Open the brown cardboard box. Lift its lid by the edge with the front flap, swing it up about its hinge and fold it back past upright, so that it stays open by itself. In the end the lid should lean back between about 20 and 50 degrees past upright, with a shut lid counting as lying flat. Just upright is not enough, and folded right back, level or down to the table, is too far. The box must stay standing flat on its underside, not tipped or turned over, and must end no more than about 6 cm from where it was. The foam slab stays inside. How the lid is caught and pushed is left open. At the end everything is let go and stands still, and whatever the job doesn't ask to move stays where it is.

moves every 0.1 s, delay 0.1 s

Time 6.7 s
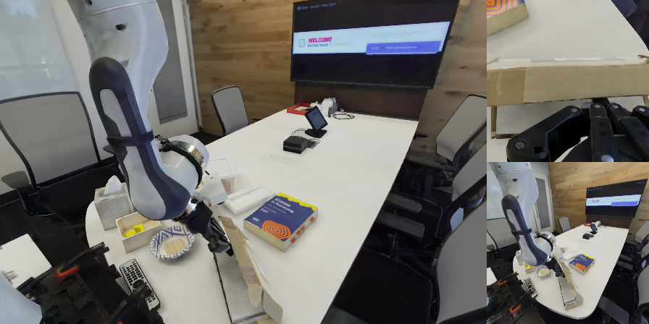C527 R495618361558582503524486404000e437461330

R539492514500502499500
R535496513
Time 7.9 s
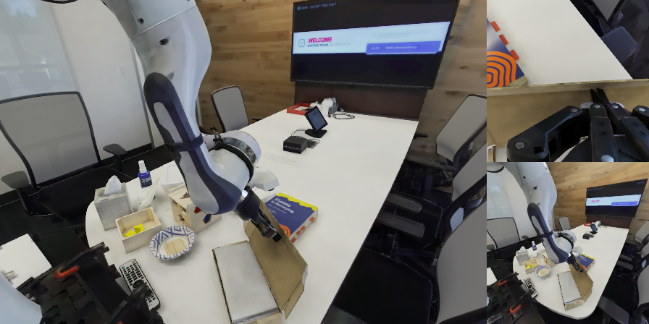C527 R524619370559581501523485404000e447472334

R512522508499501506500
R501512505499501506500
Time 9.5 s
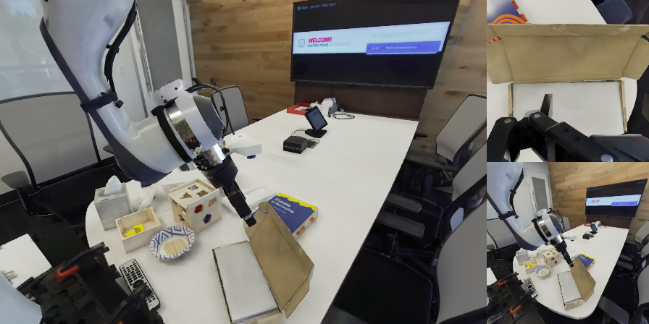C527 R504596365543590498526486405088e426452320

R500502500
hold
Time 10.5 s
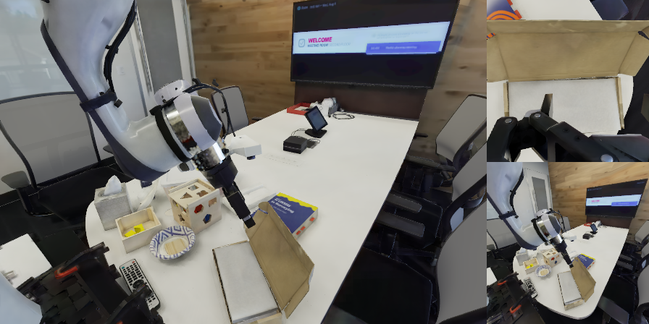C527 R503597364543590496525484405088e426452321

hold
hold
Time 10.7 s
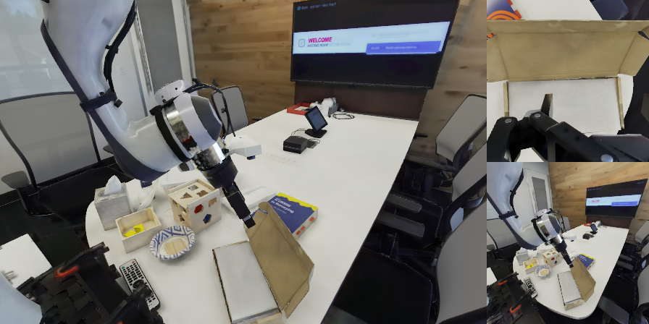C527 R503597364543590496525484405088e426452321

hold
hold
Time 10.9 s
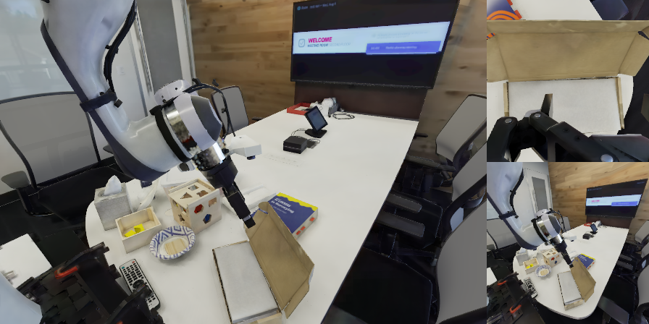C527 R503597364543590496525484405088e426452321

hold
hold
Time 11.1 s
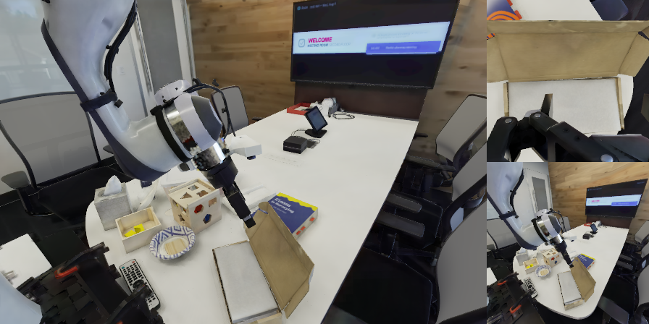C527 R504597365543590496525484405088e426452321

done
